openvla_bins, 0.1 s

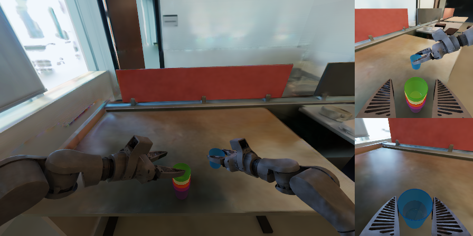R 200 185 728, -35 6 94, 90 -24 35, 85. L -17 171 548, 68 17 71, 61 41 -68, 104. Base. Camera 668, -2 -85 -52

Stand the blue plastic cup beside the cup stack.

128 128 128 128 128 128 165 128 129 127 127 128 128 225 128 128 128
